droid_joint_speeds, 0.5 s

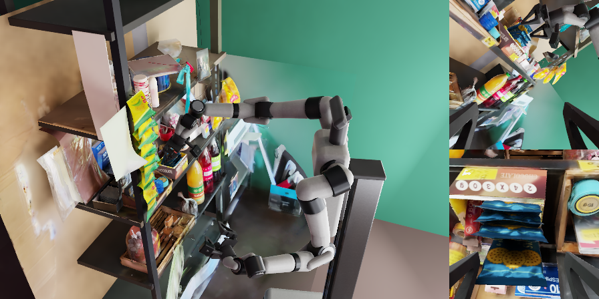R joints -67 15 -33 -53 -70 -55 -71, 687 -162 133, 39 -22 -89, 30 95 -11, 81. L joints 21 9 36 -125 39 71 -74, 459 194 37, 53 -83 16, -55 -20 81, 81. Torso joints 707. Base. Camera 287 1334 1197, 9 -82 -56, -99 -11 0

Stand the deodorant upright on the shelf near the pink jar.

[-0.05, 0.63, -0.27, -1.06, 1.11, 1.10, -0.39, 0.08, 0.00, 0.00, 0.00, 0.00, 0.00, 0.00, 0.00, 0.11, 0.000, 0.000, 0.000, 0.000]
